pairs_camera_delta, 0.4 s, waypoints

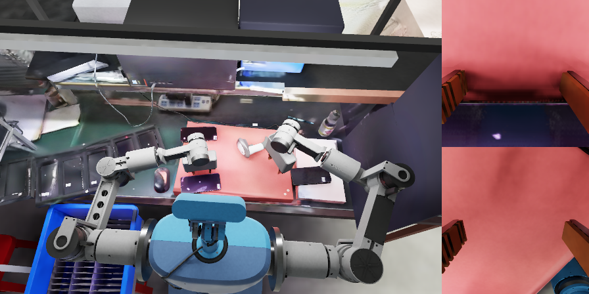R 230 75 1127, 0 48 88, 44 79 -43, 68. L -85 109 1173, 0 47 88, 99 -12 6, 64. Camera 1151, 0 -48 -88

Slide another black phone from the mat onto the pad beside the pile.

L: position x=-16 y=-7 z=-27 rotation rx=-0.4 ry=+0.1 rz=-0.2 grip=-1
